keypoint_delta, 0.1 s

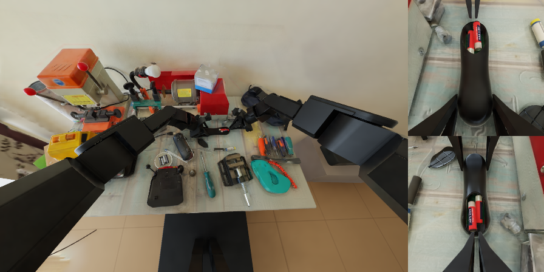R 150 562 368, -69 72 -6, -8 0 100, 5. L 21 580 355, 70 71 6, 8 1 -100, 42. Base. Camera 594, 1 87 49, 100 -1 0

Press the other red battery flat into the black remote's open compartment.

R498501500500499495499499504 L498503497499501507499502494 B500500500
